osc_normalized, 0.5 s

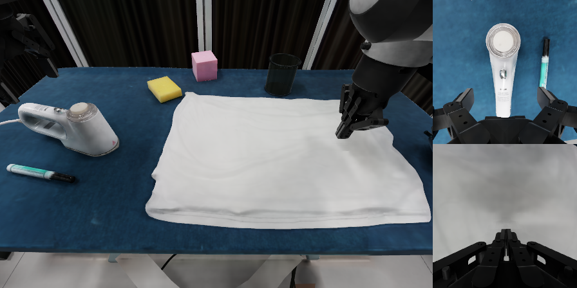R 394 -285 58, 0 -1 -100, -100 1 0, 1. L 395 322 146, 0 0 -100, -99 14 0, 85. Camera 80 -20 335, 69 1 -72, 3 -100 1

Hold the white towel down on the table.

[-0.001, -0.001, 0.001, 0.000, 0.000, 0.000, 0.99, -0.001, 0.003, -0.003, -0.003, -0.002, 0.000, -1.00]
